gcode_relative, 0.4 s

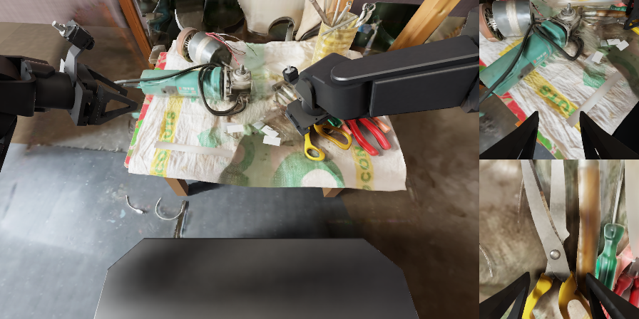R 555 -143 25, 22 -18 -96, 46 -85 27, 61. L 527 250 133, 48 -59 -65, -77 -64 1, 43. Base. Camera 219 26 431, 50 1 -87, 0 -100 -1

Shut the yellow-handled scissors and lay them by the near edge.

T1 G91 G1 X3.1 Y-5.7 Z-2.3 A-2.1 B-1.3 C0.0 S5.5
T2 G91 G1 X0.0 Y0.0 Z0.0 A0.0 B0.0 C0.0 S43.7
M100 (base) 0.0 0.0 -0.1
